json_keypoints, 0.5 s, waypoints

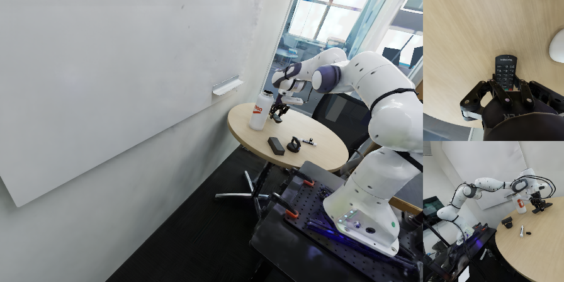R 602 500 32, 1 1 -100, -77 64 0, 50. Camera -687 171 581, 72 43 -55, 60 -77 19
{"arm": {"points": [601.0, 498.4, 152.3, 629.1, 477.5, 32.3, 575.0, 522.5, 32.4]}}

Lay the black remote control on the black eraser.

{"arm": {"points": [563.4, 441.7, 211.3, 574.8, 431.8, 91.2, 551.9, 451.6, 91.3]}}
